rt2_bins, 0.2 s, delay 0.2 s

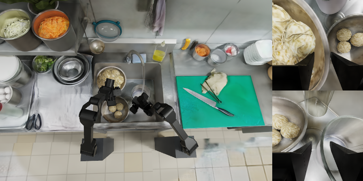R 369 14 123, 50 45 -74, 76 -64 12, 39. L 404 197 225, 29 -11 -95, -95 -10 -28, 36. Camera 57 77 1403, 30 -6 -95, -2 -100 5

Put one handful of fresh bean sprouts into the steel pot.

0 125 125 161 128 128 128 137 125 129 148 128 128 130 149
